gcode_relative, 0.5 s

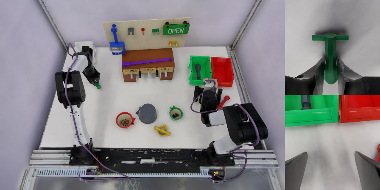R 347 -322 43, 88 -29 -37, -25 -96 15, 84. L 451 338 16, 15 12 -98, 62 -78 0, 19. Camera -166 14 957, 49 3 -87, 1 -100 -3

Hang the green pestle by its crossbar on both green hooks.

T2 G91 G1 X-6.9 Y-12.0 Z37.1 A2.6 B-5.8 C-2.1 S4.7
